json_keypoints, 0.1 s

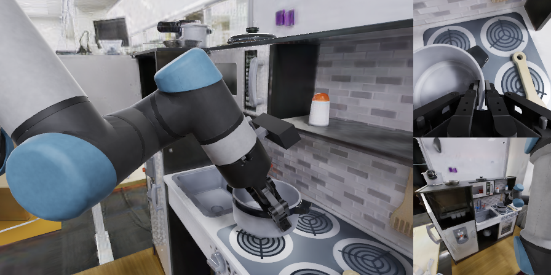R 562 -235 72, 51 -14 -85, -27 -96 0, 7. Camera 279 -503 324, 46 84 -28, 87 -49 -2
{"arm": {"points": [501.4, -218.3, 174.3, 565.8, -222.3, 72.2, 558.3, -248.7, 72.2]}}

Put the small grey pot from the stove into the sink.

{"arm": {"points": [511.5, -147.6, 175.1, 575.6, -153.9, 73.4, 570.7, -173.3, 73.4]}}
